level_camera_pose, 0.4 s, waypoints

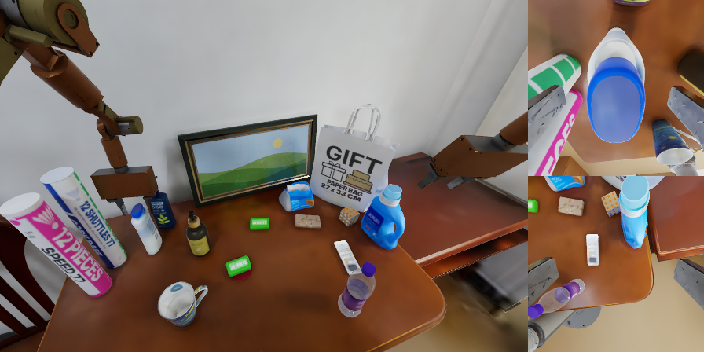R 446 354 427, -16 94 31, 98 13 13, 84. L -420 524 498, 2 99 -14, 99 0 11, 72. Base. Camera 716, 0 61 79, 100 0 0
R612589357484594531598513513084 L395631375502599486599500511072 B500500500

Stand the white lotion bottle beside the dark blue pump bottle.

L395635375502599486599500511072
